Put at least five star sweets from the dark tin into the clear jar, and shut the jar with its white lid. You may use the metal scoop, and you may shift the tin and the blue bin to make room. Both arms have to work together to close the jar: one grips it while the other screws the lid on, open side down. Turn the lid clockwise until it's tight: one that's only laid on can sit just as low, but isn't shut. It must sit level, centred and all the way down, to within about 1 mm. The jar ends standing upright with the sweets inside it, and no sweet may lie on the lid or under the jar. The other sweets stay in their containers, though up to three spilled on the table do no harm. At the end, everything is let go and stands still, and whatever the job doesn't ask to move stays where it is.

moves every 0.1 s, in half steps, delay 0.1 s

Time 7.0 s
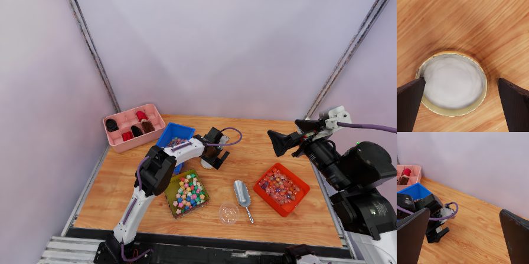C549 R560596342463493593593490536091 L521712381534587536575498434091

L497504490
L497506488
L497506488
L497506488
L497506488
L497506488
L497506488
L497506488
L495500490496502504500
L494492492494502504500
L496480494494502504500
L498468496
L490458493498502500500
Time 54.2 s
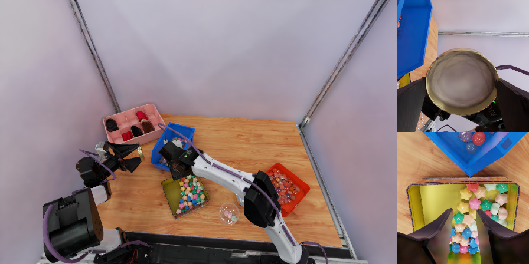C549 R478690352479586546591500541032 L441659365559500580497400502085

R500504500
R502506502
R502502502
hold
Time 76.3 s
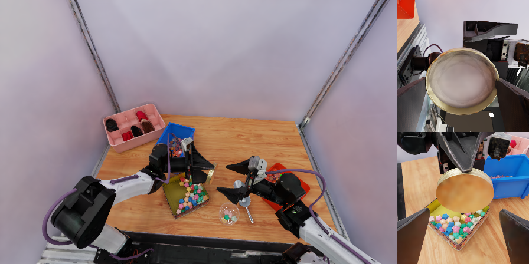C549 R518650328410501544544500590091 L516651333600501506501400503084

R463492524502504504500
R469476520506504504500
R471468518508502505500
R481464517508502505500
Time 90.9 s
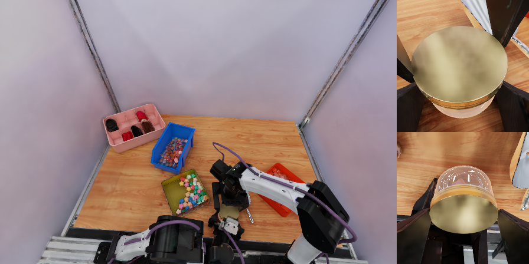C549 R532701316501600504600500498085 L534708315539508592592502461082

R504504496494586504490
R504504496494592504490
R506504496494594504490
R506504494494594504490
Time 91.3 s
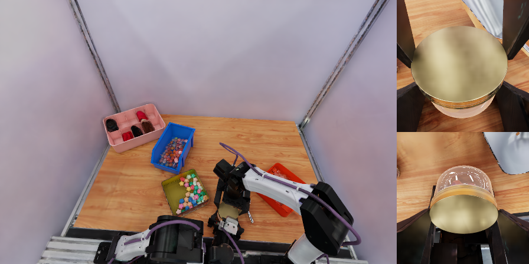C549 R533701316501600504592501462085 L534708316538508592592502462082

R506504494494596504490
R505504492494596504490
R507504490494586504490 L504500498
R507504490494576502490 L504500498
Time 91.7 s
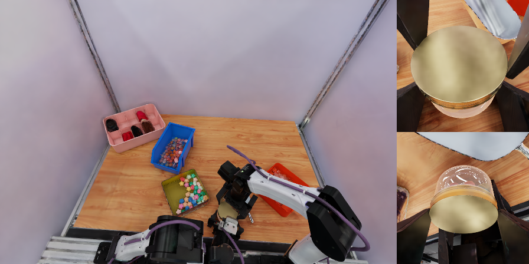C549 R533701315501600504569502428085 L533708316538508592593502462082

R505504492494554502490 L504498498
R505504492494538502490 L504500498
R504504494494524502490 L504500500
R504504494494516500490 L504500500
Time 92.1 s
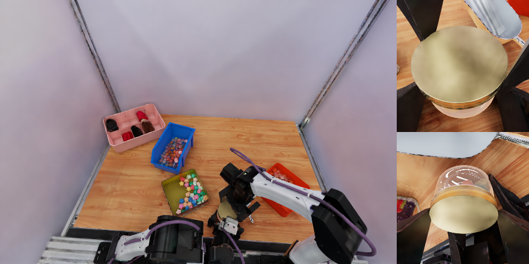C549 R534701315501600503555502417085 L533708316538508592592503462082

R504504494494512500490 L504500498
R504504494496512500490 L504500500
R506504496496510500490 L504500500
R506504496496508500490 L504500500
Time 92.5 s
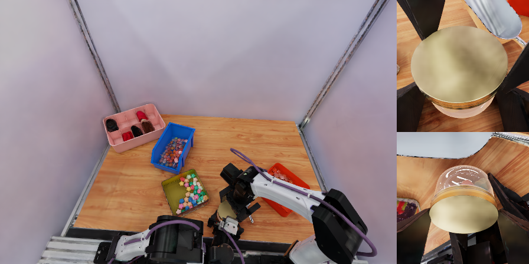C549 R534701315501600503553502415085 L533708316538508592592503462082

R506504496496506500490 L504500500
R506504496496506500490 L504500500
R506504496496506500490 L504500500
R506504496496506500490 L504500498
R506504496496506500490 L504498498
R500500496496506500514 L504500498
R496498496496506500508 L504500500
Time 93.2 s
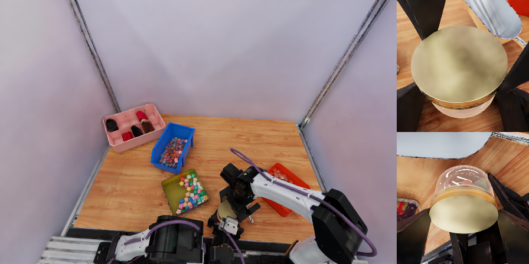C549 R534701315501600503552502415085 L533708316538508592592503462082

R496488496496506500507
R498476496 L504500500
R498460496
R500450496
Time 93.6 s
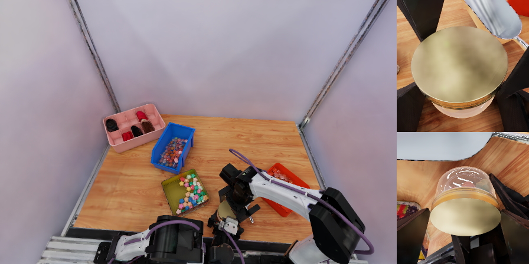C549 R533702315501600502550501413091 L533708316538508592592503462082

R498446498
R496450498
R498456498500478504500
R496460500500456504500
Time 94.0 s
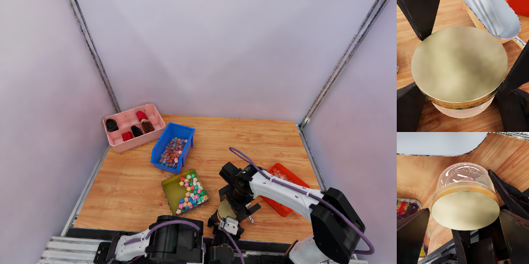C549 R533700315502600501550500414091 L534708316538508592592503461082

R494462502502422504500
R494468504502394502500
R496474500500376500500
R496478498500366498500
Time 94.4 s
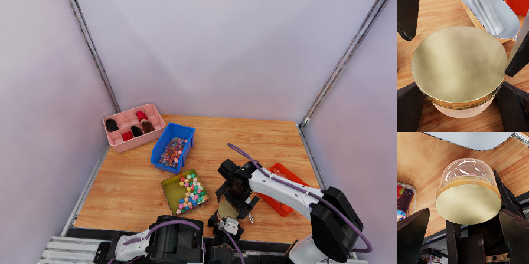C549 R532698316500600502579501438091 L534708315538508592592503461082

R496476498500360500500
R496474498502358500500
R498474500502358500500
R498476500502358500500
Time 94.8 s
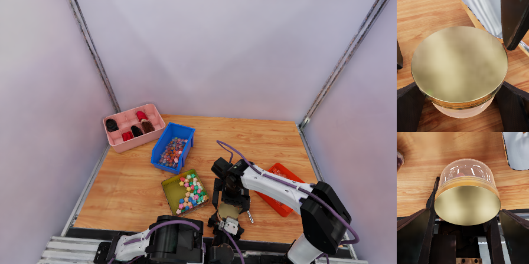C549 R531698315500600502599500488091 L534708315539508592592503461082

R496476502500372500500
R496476502500388500500
R498476504500422502500
R500474504500452502500
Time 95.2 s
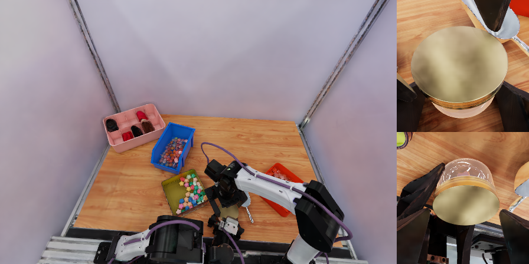C549 R530698314500600502588499548091 L534708315539508592592503461082

R498474506500474504500
R498474504500484504500
R496474504500490504500
R494474504500492504500
